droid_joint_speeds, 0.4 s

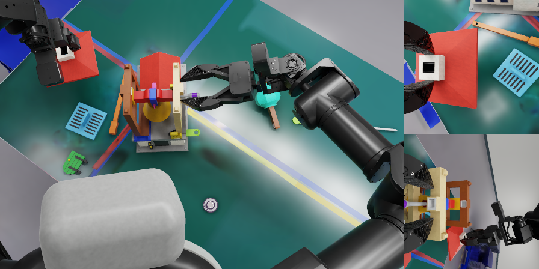R joints -67 -53 86 -87 -62 -11 58, 445 -45 254, -10 96 -26, 99 10 0, 49. L joints 61 147 34 -74 -9 -31 -40, 576 291 170, 23 8 -97, -31 95 1, 42. Camera 78 -111 1114, 29 2 -96, 6 -100 0

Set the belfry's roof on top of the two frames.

[0.00, 0.00, 0.00, 0.00, 0.00, 0.00, 0.00, 0.46, -0.40, -0.02, 0.04, 0.01, 0.17, -0.40, -0.24, 1.00]
